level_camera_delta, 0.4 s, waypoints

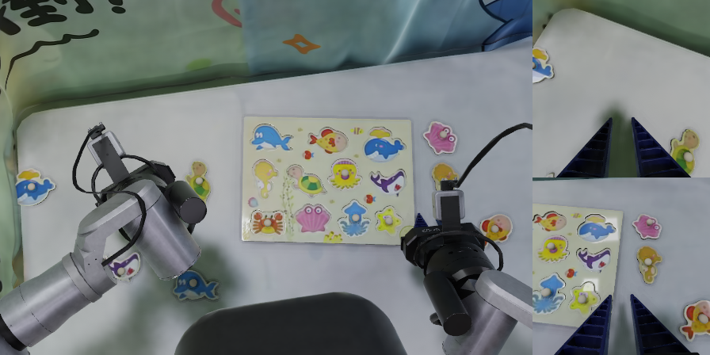R 268 1083 210, -6 74 67, 99 -1 10, 26. L -224 1078 273, -31 82 48, 84 0 54, 26. Camera 1134, 0 97 25, 100 0 0

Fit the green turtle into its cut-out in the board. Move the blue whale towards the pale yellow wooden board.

R343498523496481501501 L367504489504490502501
